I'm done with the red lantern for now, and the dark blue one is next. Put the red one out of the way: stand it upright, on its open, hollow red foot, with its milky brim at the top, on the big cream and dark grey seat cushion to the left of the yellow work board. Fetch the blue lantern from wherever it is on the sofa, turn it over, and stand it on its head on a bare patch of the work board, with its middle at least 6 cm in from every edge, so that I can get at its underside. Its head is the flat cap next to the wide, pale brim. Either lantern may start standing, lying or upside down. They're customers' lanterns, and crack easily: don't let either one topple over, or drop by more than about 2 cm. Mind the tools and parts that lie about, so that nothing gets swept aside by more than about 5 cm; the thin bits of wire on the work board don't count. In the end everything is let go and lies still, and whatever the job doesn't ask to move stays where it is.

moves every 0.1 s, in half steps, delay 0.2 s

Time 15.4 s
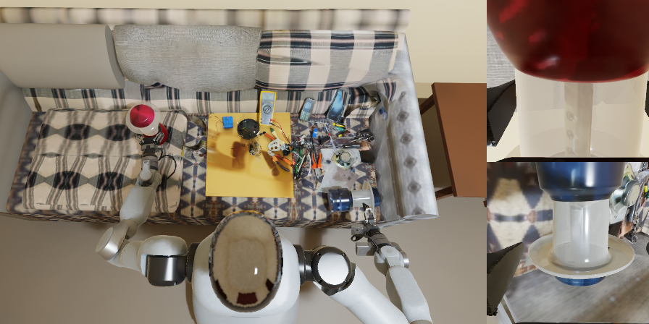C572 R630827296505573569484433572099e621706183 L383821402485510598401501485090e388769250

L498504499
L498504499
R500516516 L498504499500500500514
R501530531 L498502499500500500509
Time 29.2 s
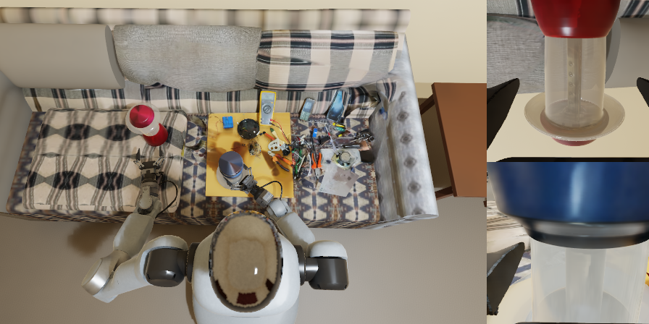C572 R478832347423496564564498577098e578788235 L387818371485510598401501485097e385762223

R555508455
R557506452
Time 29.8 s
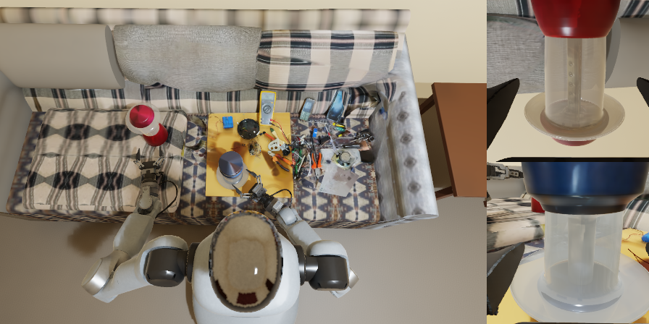C572 R492832335423496564564498577098e589783226 L387818371485510598401501485097e385762223

R532496472e510488466
R516496484e495494472
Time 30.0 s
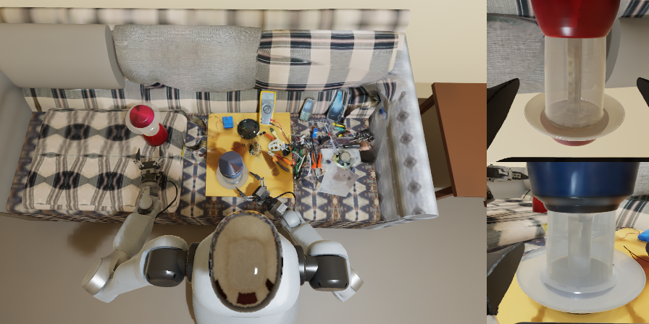C572 R495832333423496564564498577098e590782223 L387818371485510598401501485097e385762223

R515496490
R515492490
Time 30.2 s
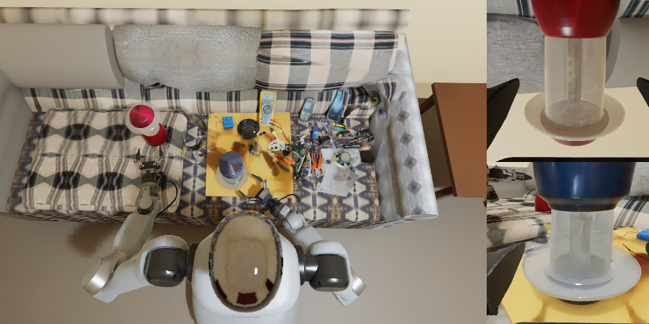C572 R497832331423497564564498577098e591781221 L387818371485510598401501485097e385762223

R517494486
R516494488
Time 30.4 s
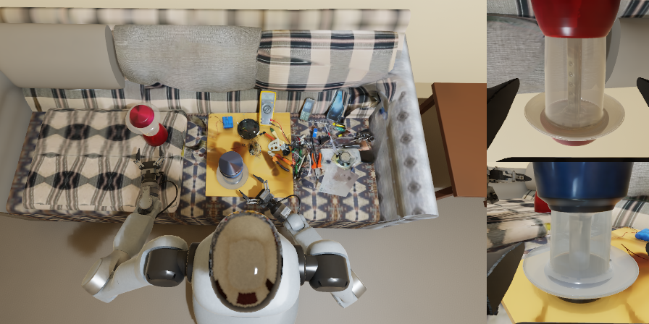C572 R498831330423496564564498577098e591780220 L387818371485510598401501485097e385762223

R513494489e497496477
R513496489e490496476
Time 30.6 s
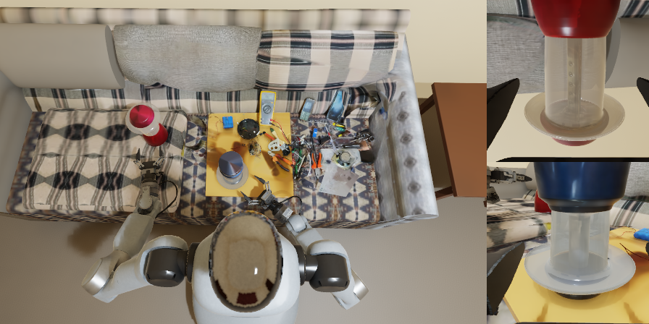C572 R499831329423496564564498577098e592780218 L387818371485510598401501485097e385762223

R512496491
R511498492
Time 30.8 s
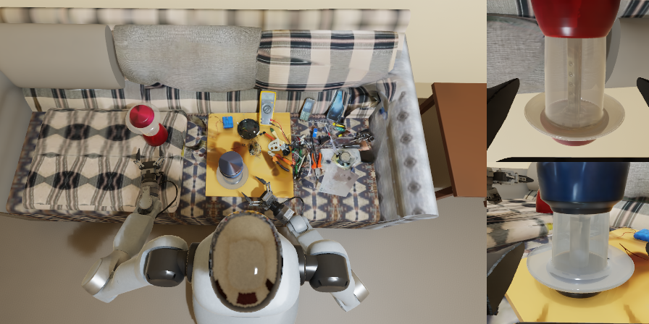C572 R501830328423496564564498577098e592779217 L387818371485510598401501485097e385762223

R507498495
R504500497
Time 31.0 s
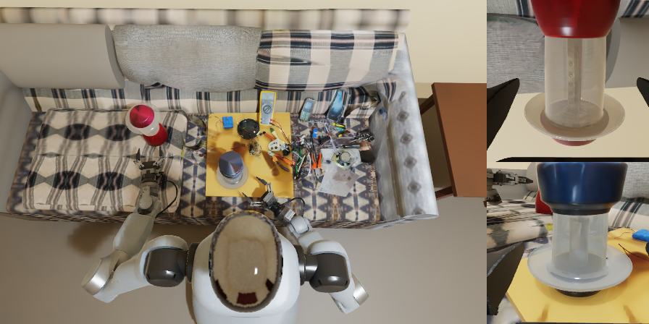C572 R501830327423496564564498577098e592779215 L387818371485510598401501485097e385762223

hold
hold
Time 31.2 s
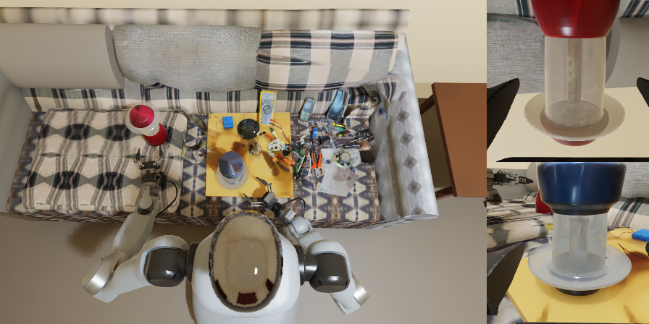C572 R502829327423496564564498577098e592779215 L387818371485510598401501485097e385762223

hold
hold
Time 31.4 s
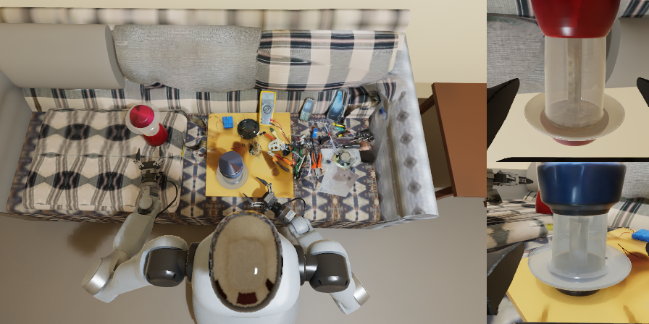C572 R502829327423496564564498577098e592779215 L387818371485510598401501485097e385762223

hold
hold
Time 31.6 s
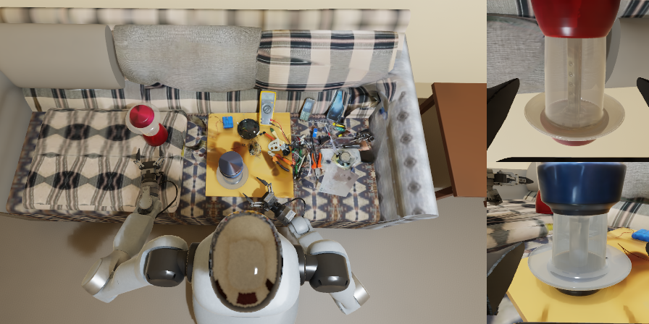C572 R502830327423496564564498577098e592779215 L387818371485510598401501485097e385762223

hold
hold
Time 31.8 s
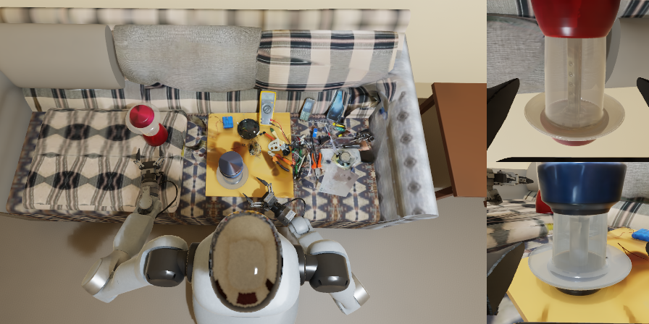C572 R502830327423496564564498577098e592779215 L387818371485510598401501485097e385762223

hold
hold
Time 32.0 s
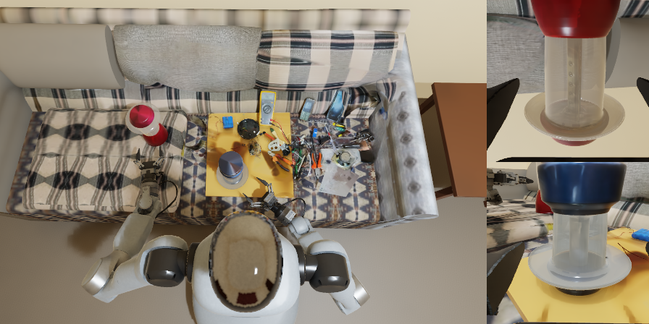C572 R502830327423496564564498577098e592779215 L387818371485510598401501485097e385762223

hold
hold
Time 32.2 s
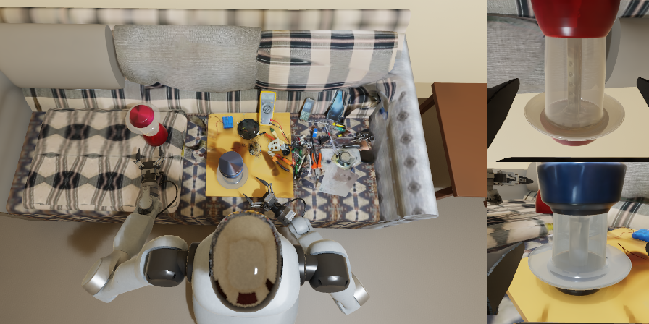C572 R502830327423496564564498577098e592779215 L387818371485510598401501485097e385762223

hold
hold
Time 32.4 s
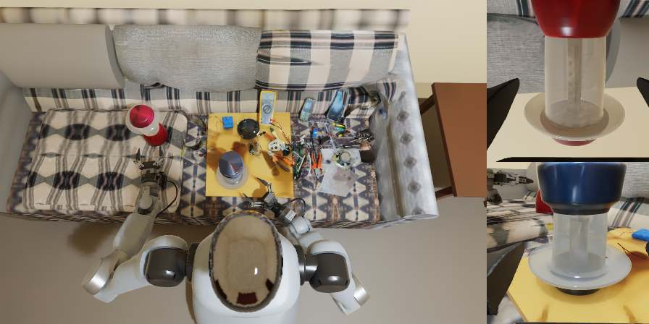C572 R502830327423496564564498577098e592779215 L387818371485510598401501485097e385762223

done
